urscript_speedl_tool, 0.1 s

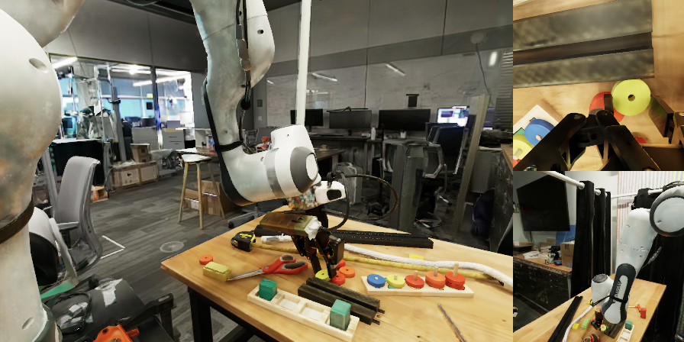R 149 365 593, 24 97 -4, -64 19 75, 35. Camera 387, 0 20 98, 100 2 0

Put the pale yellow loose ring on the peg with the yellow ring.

speedl(in_tool([0.001, -0.007, -0.045, 0.00, 0.00, 0.00]), a=5)
rq_move(255)
